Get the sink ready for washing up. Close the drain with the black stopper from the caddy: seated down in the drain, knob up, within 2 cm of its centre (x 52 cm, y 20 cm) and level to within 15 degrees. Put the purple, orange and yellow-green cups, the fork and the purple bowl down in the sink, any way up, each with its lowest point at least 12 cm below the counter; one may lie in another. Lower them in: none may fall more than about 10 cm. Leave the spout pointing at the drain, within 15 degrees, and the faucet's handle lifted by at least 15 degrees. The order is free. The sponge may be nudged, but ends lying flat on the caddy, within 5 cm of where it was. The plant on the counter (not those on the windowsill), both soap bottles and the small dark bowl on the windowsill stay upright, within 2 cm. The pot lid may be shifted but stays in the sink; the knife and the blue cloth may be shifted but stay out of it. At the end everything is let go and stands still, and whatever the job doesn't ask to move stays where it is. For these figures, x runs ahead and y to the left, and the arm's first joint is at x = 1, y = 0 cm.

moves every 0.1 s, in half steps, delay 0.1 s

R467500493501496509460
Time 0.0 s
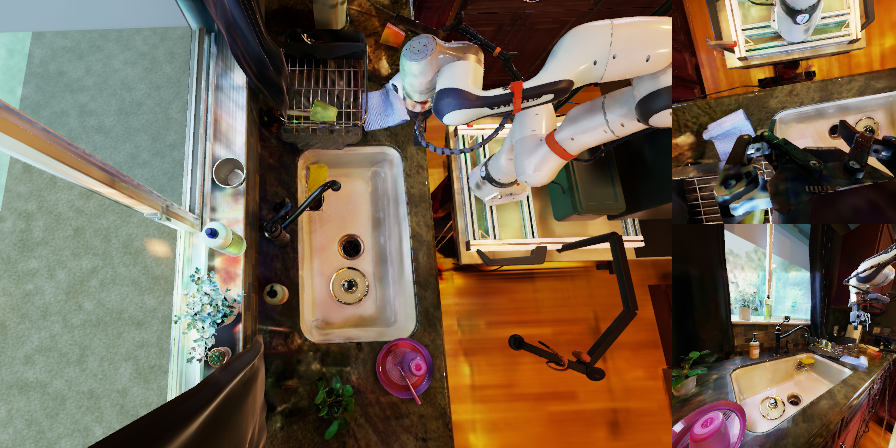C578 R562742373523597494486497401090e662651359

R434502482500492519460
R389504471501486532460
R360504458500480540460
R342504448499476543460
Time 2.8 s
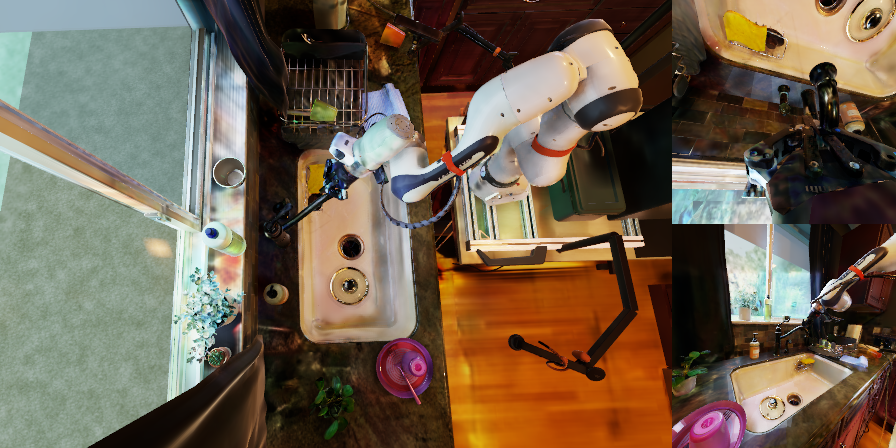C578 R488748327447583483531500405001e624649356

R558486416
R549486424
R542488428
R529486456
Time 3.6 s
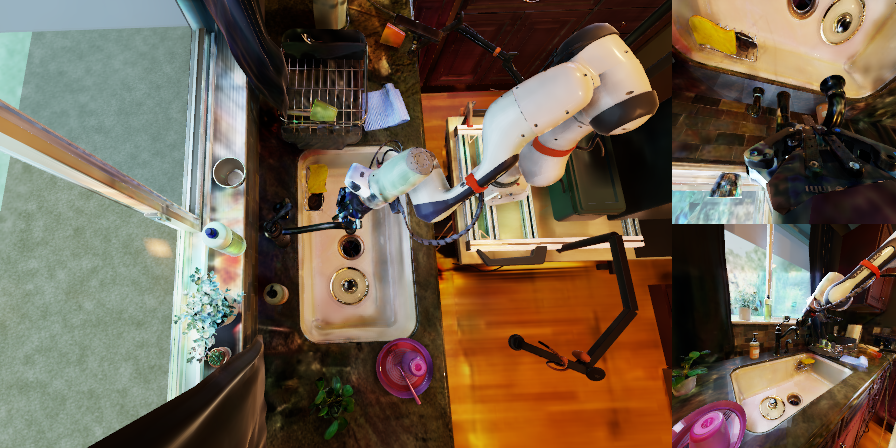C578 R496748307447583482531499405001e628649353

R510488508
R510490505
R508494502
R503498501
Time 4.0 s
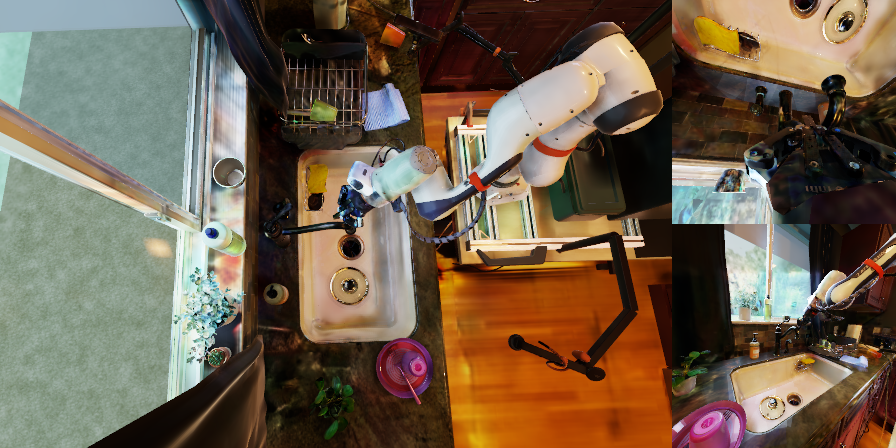C578 R497746309446582483530500405001e630649354

hold
R497502499
R494502499
R496502498
R496502498
R496502498
R496502498
R496502498
R496502498
R496502498
R496502498
R496502498
R496502498
R496502498
R496502498
R496502498
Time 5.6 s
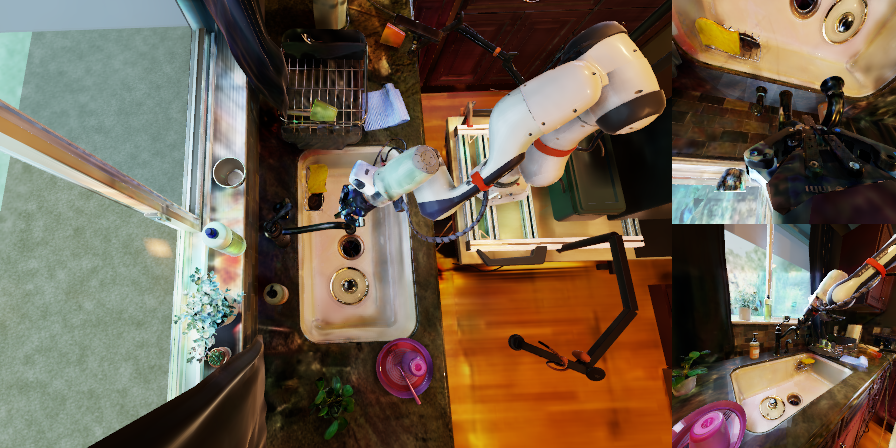C578 R498746309445582483530500405001e631648354

R496500498
hold
hold
R471496521497498507500
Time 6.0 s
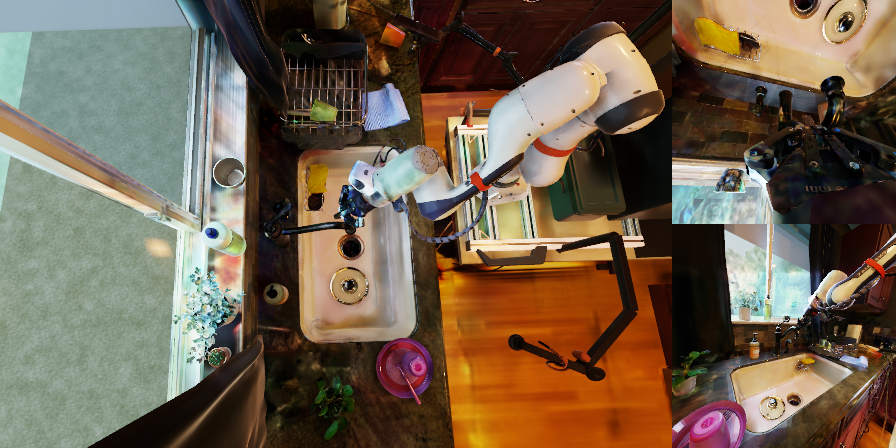C578 R497746309445582483530500405001e630649354

R444496542495496510500
R407494554494492516500
R384494552495490518500
R405498529496490512500
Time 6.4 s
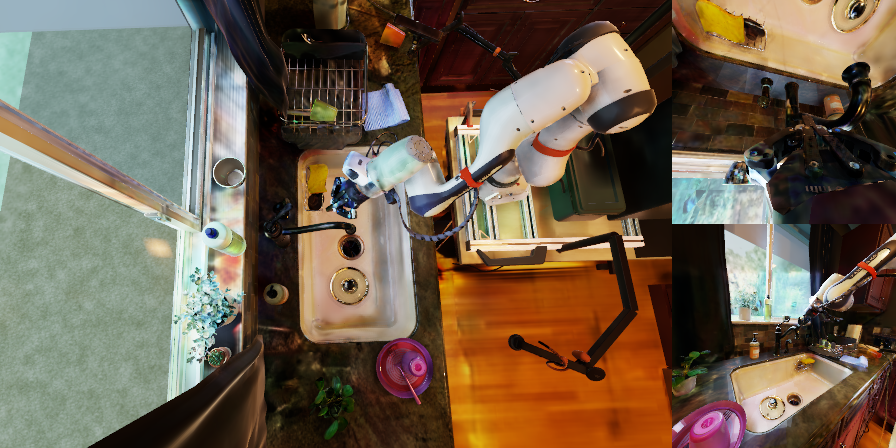C578 R490744315441578480532500405001e627649354

R403496504496490512500
R400490488494490513500
R404476475494490513500
R411470468495492510500
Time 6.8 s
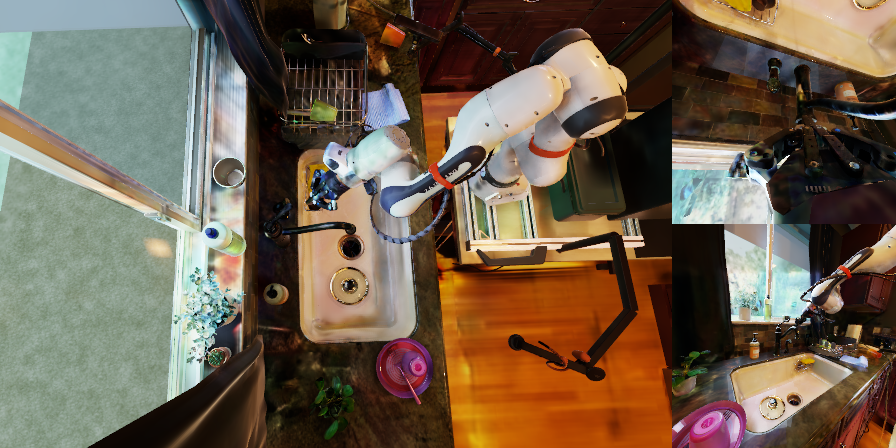C578 R475744318437574476536501407001e616652352

R430466464496494505500
R446466463
R459466465
R466466465
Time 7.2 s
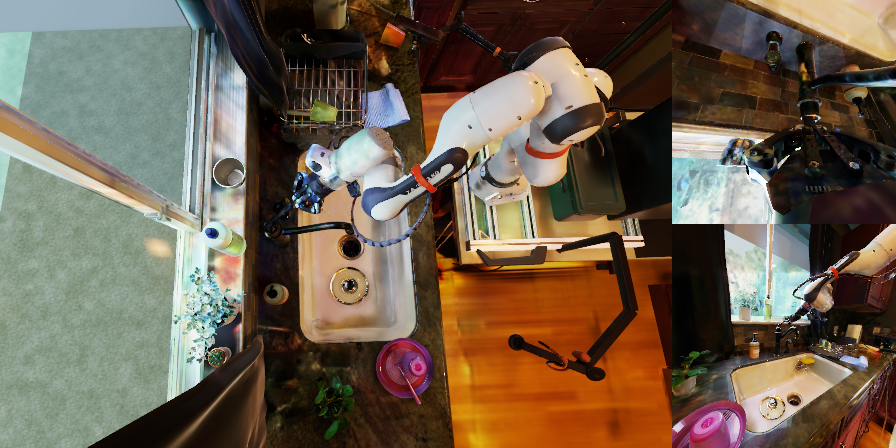C578 R464739314434571474538501407001e608655351

R467468466
R466468465
R463468464
R463468464
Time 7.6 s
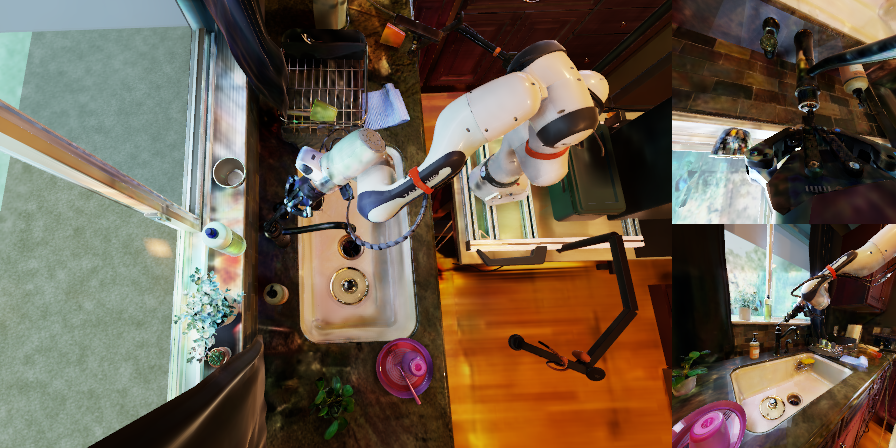C578 R459735310435571473538501408001e606656350

R471476473
R483484480
R491490486
R496490490
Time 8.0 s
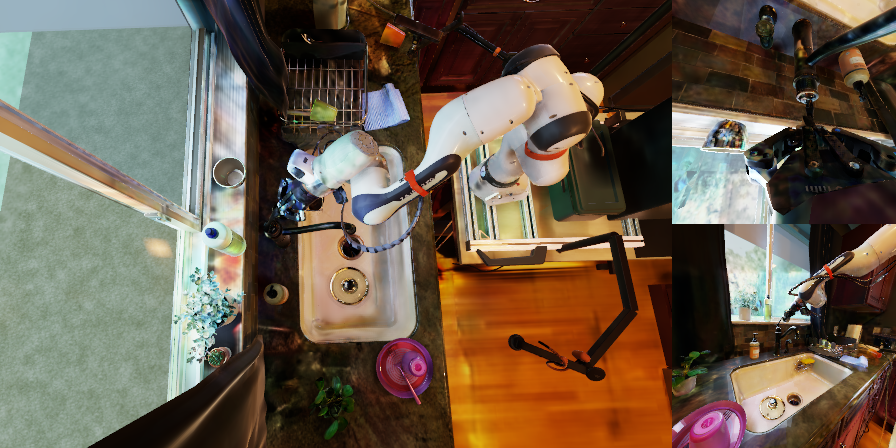C578 R455733307435571473538500408001e604657348

R496490490
R498488489
R496488490
R496488490
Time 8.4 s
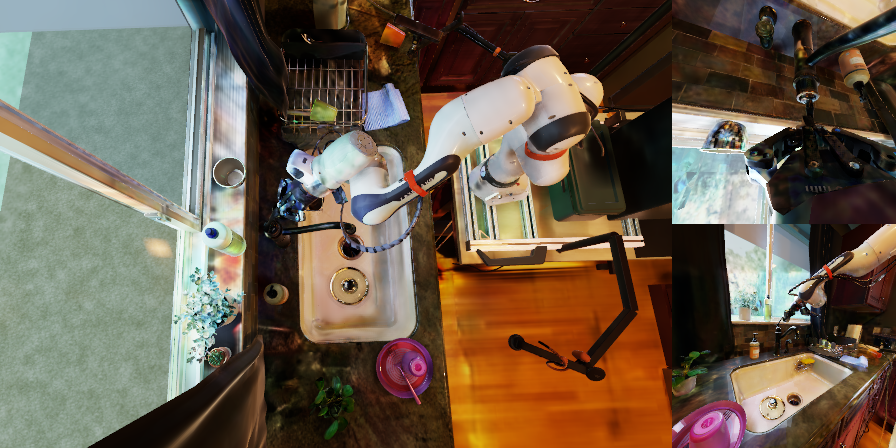C578 R455733307436572473538500408001e603657348

R496488490
R496488490
R496488490
R526494515
R553498540
R588518579500508496500
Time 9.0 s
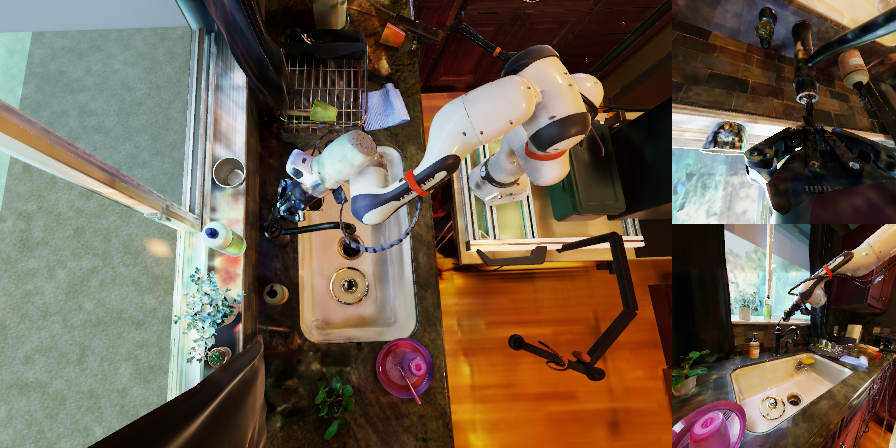C578 R455733308436572473538500408001e604657349

R620538616503514486500
R625572638507526470500
R619594643510538456500
R601622630511544446540
